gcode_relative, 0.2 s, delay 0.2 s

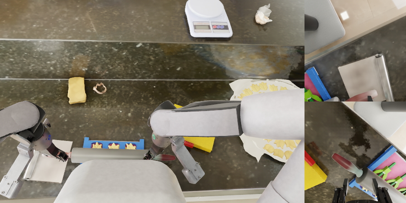R 302 -86 96, 11 5 -99, -60 80 -2, 50. L 315 234 67, 11 -1 -99, 39 92 4, 49. Camera -7 11 846, 56 -11 -82, -6 -99 9

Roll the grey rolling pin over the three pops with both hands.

T1 G91 G1 X-2.0 Y-15.7 Z-1.7 A-1.2 B-0.3 C-7.0 S50.1
T2 G91 G1 X0.0 Y0.0 Z0.0 A0.0 B0.0 C0.0 S49.7
